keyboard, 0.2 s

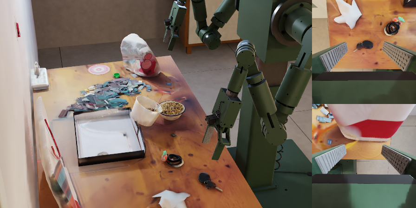R 55 993 2201, -28 96 -7, -22 1 98, 85. L 178 979 1330, -27 96 -9, -23 2 97, 85. Camera 1106, 0 51 86, 100 0 0

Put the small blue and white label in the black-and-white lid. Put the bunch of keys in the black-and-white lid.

R> d1 f4 s13 e1 l1 x9 L> f5 s3 k1 e6 l2 x6
